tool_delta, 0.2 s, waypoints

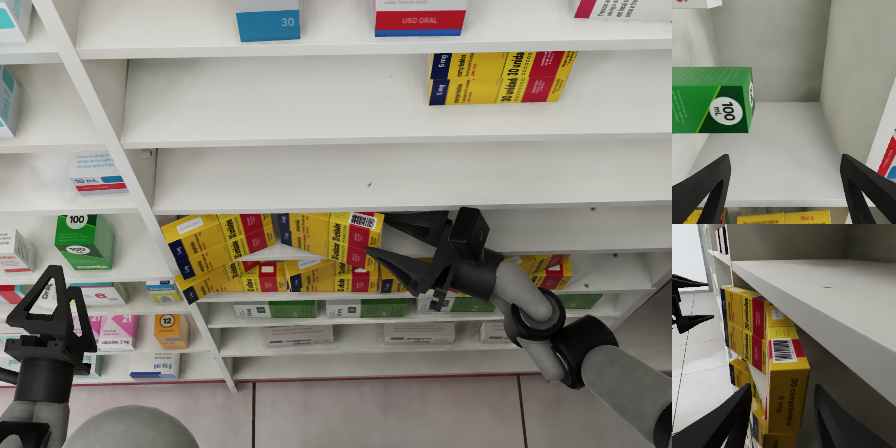R 53 873 365, -93 0 38, 38 0 93, 40. L -309 899 314, 6 -1 100, 0 -100 -1, 70. Camera 810, 0 92 40, 100 0 0

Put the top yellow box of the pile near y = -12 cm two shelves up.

R499501519499499500499 L500500500500500500499
